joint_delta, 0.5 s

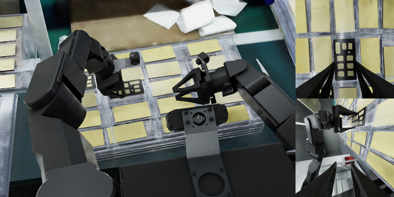R joints -33 25 35 -75 -114 -9 68, 472 -61 129, -1 97 -25, 0 -25 -97, 35. L joints 67 -6 -61 21 12 -71 -18, 584 84 45, 2 -41 -91, -100 -2 -1, 53. Camera -355 150 1170, 62 -10 -78, -16 -99 0

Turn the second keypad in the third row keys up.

R500500499500500500500501 L489507494504496510504493
